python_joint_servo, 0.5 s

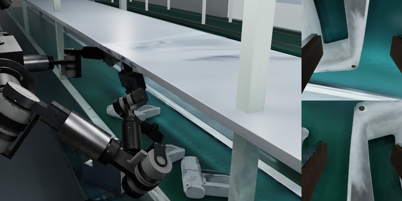R joints -39 70 34 -110 26 88 46, 563 -181 55, 64 22 -73, 32 -95 0, 50. L joints 5 78 -7 -75 -65 91 99, 666 290 82, 31 11 -94, -35 94 0, 49. Camera -33 -1428 730, 39 86 -33, 91 -41 0
right.servo_j([-0.674, 1.220, 0.590, -1.926, 0.456, 1.528, 0.800])
right.gripper.move(0.050)
left.servo_j([0.095, 1.359, -0.115, -1.300, -1.128, 1.589, 1.722])
left.gripper.move(0.049)

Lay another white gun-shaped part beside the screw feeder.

right.servo_j([-0.708, 1.212, 0.553, -1.898, 0.415, 1.466, 0.812])
